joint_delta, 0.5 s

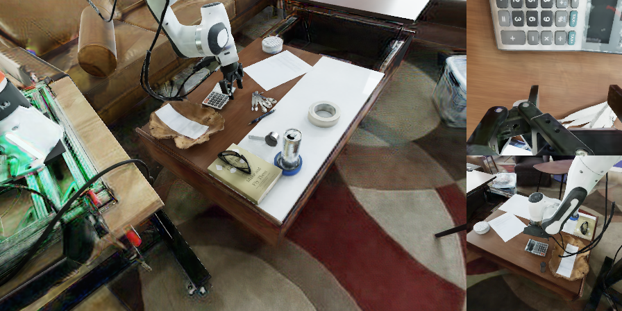R joints 12 82 -1 -71 -20 155 98, 649 107 49, 6 -15 -99, 93 36 1, 73. Camera 153 -586 715, 33 52 -79, 77 -63 -10

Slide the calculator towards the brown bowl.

R501524501544508472493501
